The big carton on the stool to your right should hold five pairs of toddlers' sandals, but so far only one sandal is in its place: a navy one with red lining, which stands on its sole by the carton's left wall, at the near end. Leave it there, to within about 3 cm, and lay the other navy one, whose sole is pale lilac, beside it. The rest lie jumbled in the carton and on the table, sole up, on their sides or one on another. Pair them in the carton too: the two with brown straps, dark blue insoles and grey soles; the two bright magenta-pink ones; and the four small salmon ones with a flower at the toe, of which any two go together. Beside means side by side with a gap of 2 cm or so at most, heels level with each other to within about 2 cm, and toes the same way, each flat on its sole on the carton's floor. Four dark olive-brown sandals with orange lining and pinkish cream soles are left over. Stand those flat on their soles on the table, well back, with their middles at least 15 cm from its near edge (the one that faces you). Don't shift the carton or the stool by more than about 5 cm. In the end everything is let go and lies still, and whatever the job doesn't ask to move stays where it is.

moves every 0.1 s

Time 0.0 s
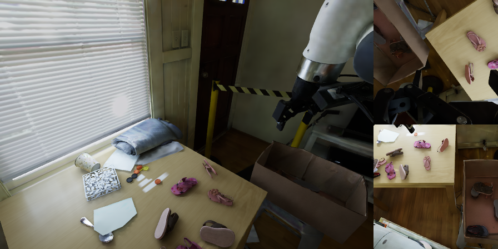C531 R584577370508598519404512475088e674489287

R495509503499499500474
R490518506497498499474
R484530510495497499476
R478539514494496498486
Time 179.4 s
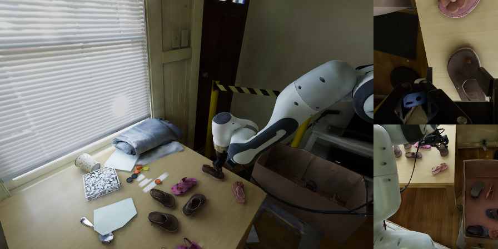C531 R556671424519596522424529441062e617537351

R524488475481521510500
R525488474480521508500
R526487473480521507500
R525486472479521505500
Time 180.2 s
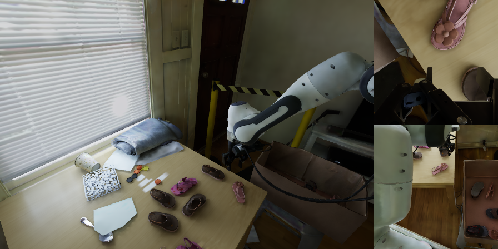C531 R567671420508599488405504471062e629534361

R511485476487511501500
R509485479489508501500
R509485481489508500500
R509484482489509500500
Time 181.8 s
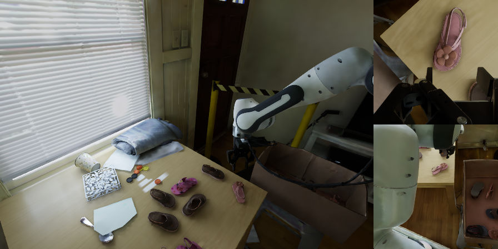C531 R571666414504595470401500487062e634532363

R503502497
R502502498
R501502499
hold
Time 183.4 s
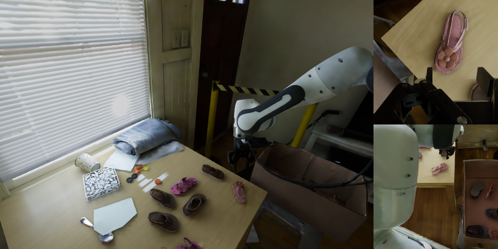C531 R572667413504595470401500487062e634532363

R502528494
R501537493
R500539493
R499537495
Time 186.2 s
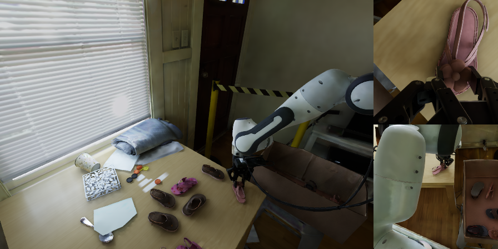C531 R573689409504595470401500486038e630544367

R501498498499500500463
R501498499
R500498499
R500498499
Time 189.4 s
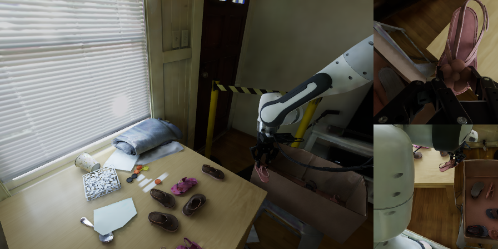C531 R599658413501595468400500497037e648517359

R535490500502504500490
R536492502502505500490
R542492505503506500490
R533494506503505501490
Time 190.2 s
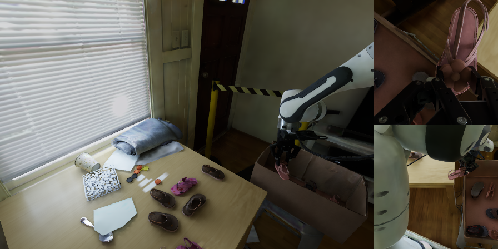C531 R622655413499594467400501507037e657510356

R534498510504505501490
R536499510504505501490
R541500510504505500490
R532500510505504500490
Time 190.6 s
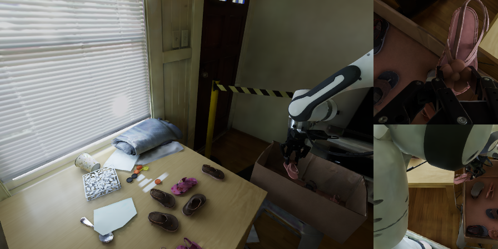C531 R633655414497594467401501512037e661508355

R534503511505504500490
R535505511505505500490
R541507511504506500490
R532506511504505501490
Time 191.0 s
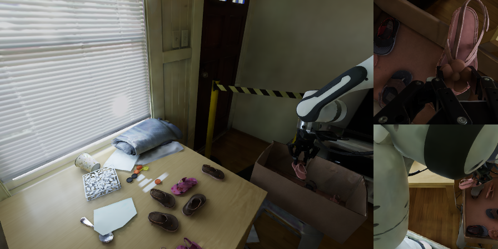C531 R644656415495594467401501516037e664508355

R533510512504505501490
R533516512504506500490
R537521513504507500490
R529520512504505500490
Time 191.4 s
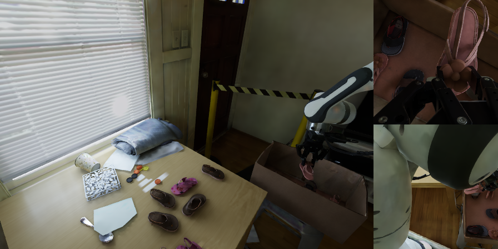C531 R655658415493594468403500522037e668508357

R525530513504505500490
R522538514503505499490
R522547514503505499490
R517540514503504499490
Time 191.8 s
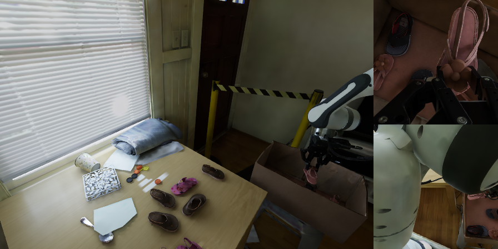C531 R661666415491594468404500527037e670512360

R511544516503504499490
R506547518503504499490
R504553519503505499490
R503545518503504499490
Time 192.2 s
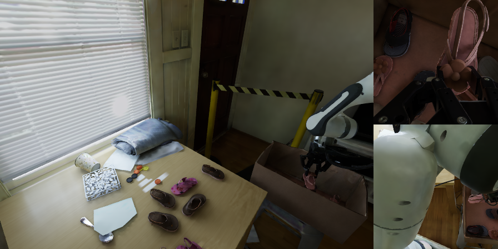C531 R663676414490594468405500532037e671518366

R502547517503504499490
R502546517503504499490
R501545517503504500490
R500539517503503500490
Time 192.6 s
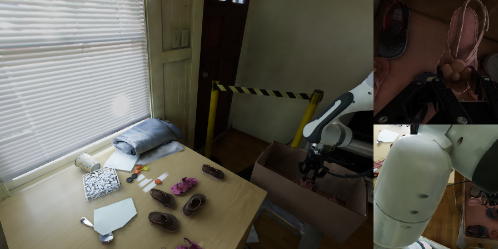C531 R664687415489594468406501535037e671526372

R499535517503503500490
R499531517503503500490
R499528516503503499490
R499526515504502499490
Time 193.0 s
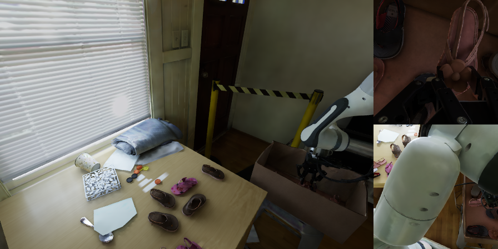C531 R664693415488594468407500537037e671531375

R499524514504502499490
R499521514503502499490
R499520513503502499490
R500520514503502499490
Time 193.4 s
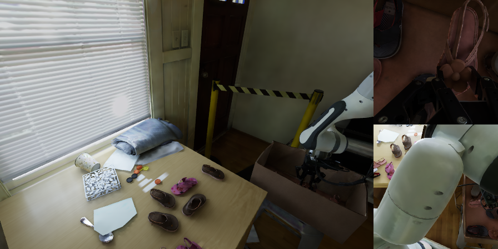C531 R664696415488594469407501537037e671533376

R500520513503503499490
R500519513503502499490
R499516513503502499490
R499514513503502499490
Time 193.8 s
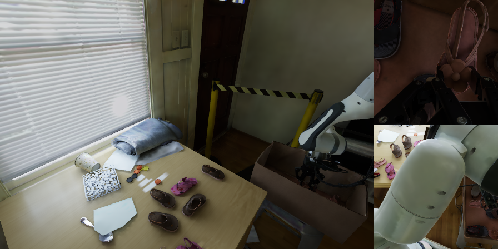C531 R664698416488594469407501537037e671535377

R499512513503502499490
R499511512503502499490
R499511512503502499490
R500510510503502499490
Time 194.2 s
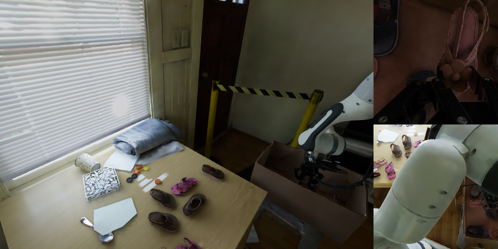C531 R664699418488595470408500538037e671536377

R500508506
R500505503
hold
hold
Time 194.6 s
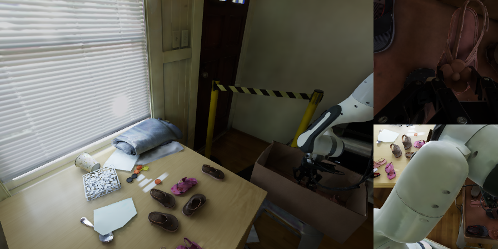C531 R664701419488595472408500539037e671538378

R500497500
R500497499
R500497499
R500497499
R500498499
R500498499
R500498499
R500498499
R500498499
R500498499
R500498499
R500498499
R500498498
R501498498
R501498498
R501499498
R501499498
R501499498
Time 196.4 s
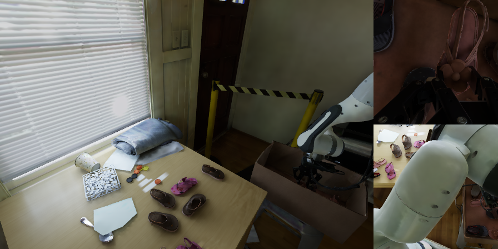C531 R664701419488595472408500539037e671538378

hold
hold
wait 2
R498509498
R496518495500501499490
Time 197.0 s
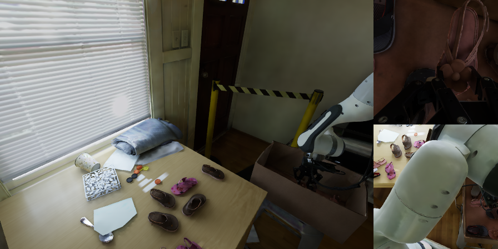C531 R664701418488595472408500540037e671538378

R494528494
R492536494501502498490
R493534497501502498490
R494534500501502498490
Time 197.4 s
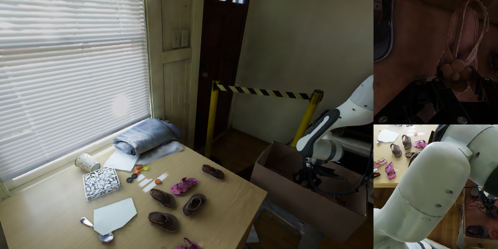C531 R663706415488595471409501540037e671541379

R495532504
R496528508
R497527508
R497526508
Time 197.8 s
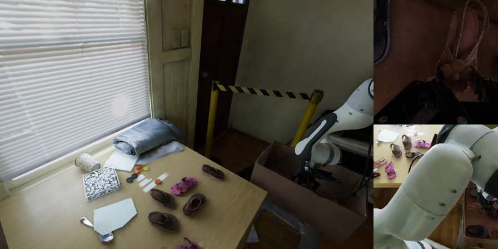C531 R662711414489595471409502541037e671545381

R497526508
R496525508
R496522508
R497522507
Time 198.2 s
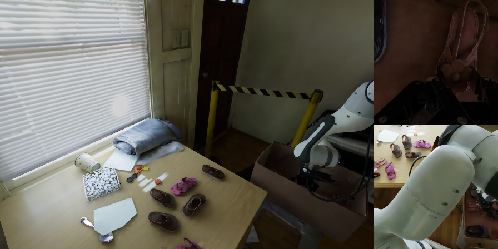C531 R662714414489595471409502541037e671548381

R497522507
R497522507
R497520507
R497518507
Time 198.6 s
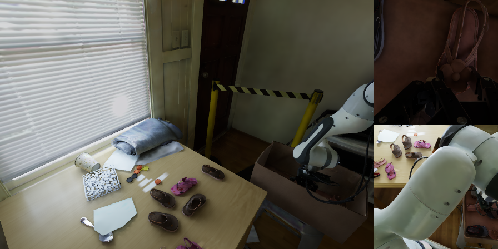C531 R662716414489595471409502541037e671550382

R497516506
R497514506
R498513505
R498509503
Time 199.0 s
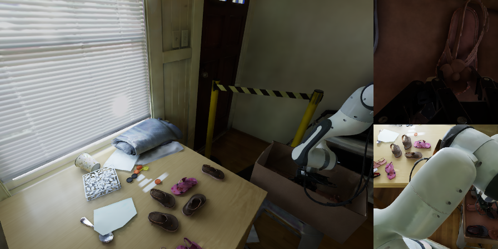C531 R661719415489595472409502541037e670552382

R500505502501500499516
R501501501500500499516
R502498500500500499516
R502498500500500500509
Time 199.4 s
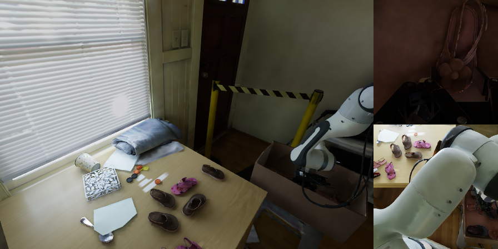C531 R661720416489596473409502542053e669554383

R502498499
R502498498
R502498498
R501498498
R500498498
R500498498
R500498498
R500498498
R500498498
R500498498
R500498499
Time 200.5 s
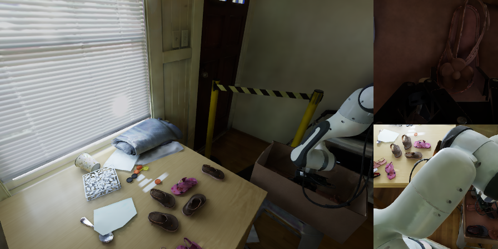C531 R661720416490596472409502542053e669554383

R500498499
R500497500
R500497500
R500498500
hold
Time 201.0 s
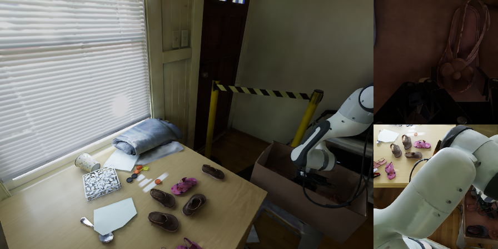C531 R661720416489596472409502541053e669553383

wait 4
R499490502
R500480504
R501463506
R502450506
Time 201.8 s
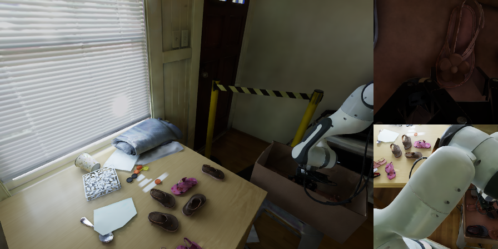C531 R662715418489596474409501541053e670549382

R502440503498500500526
R503434500496500499526
R503427496494500498523
R504422495493500497514
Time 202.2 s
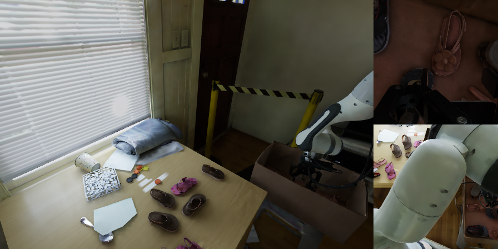C531 R661697420487595471409500541076e670535377

R502419493492500496506
R500417491492500495500
R488422484492499494500
R478428478493499494500
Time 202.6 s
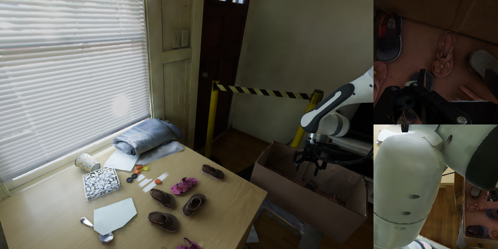C531 R658674418487593464409503541079e669520368

R471446473493499493500
R468461472493500493500
R468473472494500493500
R479484481495500494500
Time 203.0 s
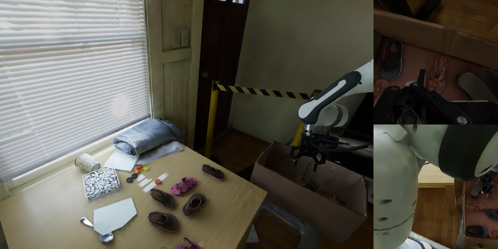C531 R647661410489590458408507540079e665512360

R478489482496500494500
R475491482496501495500
R469491480496501495500
R474492485497501495500
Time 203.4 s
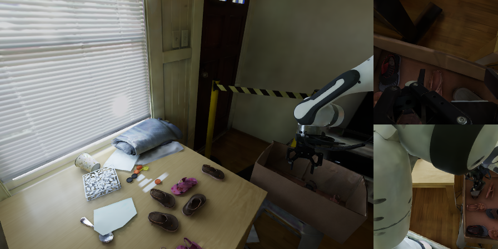C531 R639659404491589455408511538079e662510357

R471493484497501495500
R468494483496501496500
R464495480496501496500
R471496486497502496500
